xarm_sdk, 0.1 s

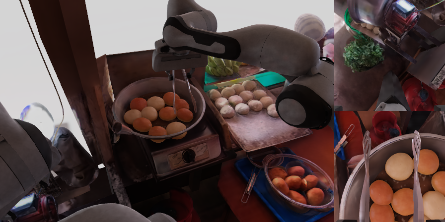R 613 56 354, -14 0 -99, 2 100 0, 57. L 154 512 408, 0 -1 -100, 75 -66 0, 78. Camera -242 279 983, 72 -15 -67, -20 -98 0
right.set_servo_cartesian([613.2, 55.8, 353.6, -179.8, -7.9, 178.8])
right.set_gripper_position(621)
left.set_servo_cartesian([154.1, 512.0, 407.6, 179.8, 0.2, 48.8])
left.set_gripper_position(850)

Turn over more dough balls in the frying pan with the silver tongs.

right.set_servo_cartesian([608.1, 38.4, 371.9, -179.6, -10.4, 166.9])
right.set_gripper_position(611)
